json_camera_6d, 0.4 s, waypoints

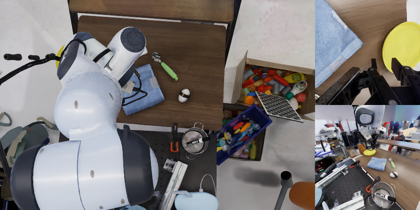R -177 -137 1075, -34 9 94, -90 -31 -30, 30. Camera 1169, -1 -20 -98
{"arm": {"position": [-0.177, -0.137, 1.075], "rotation": [-0.259, 0.947, -0.190, -0.904, -0.307, -0.299], "gripper": 0.030}}

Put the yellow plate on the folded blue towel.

{"arm": {"position": [-0.227, -0.164, 1.170], "rotation": [-0.252, 0.949, -0.190, -0.888, -0.305, -0.343], "gripper": 0.030}}
